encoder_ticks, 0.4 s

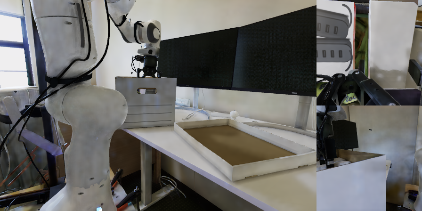R joints 25 -8 14 -115 9 106 145, 383 346 207, -9 7 -99, 95 -30 -10, 70. Camera -53 -432 267, 54 82 -19, 84 -54 1
2331,1952,2202,740,2147,3253,3693,70

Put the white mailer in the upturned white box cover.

2332,1948,2205,735,2156,3266,3696,17
